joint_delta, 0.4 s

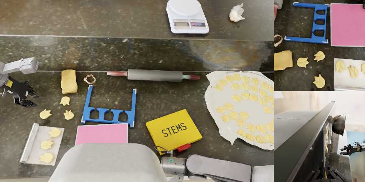R joints 61 78 -113 -125 -52 -13 -22, 231 -27 39, 19 95 -25, 3 25 97, 5. L joints -118 60 131 -77 -47 2 -76, 454 299 111, 0 -47 -88, -100 0 0, 30. Camera -7 11 846, 56 -11 -82, -6 -99 9

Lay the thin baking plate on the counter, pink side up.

R568495534489565388658517 L488480503424516570552495
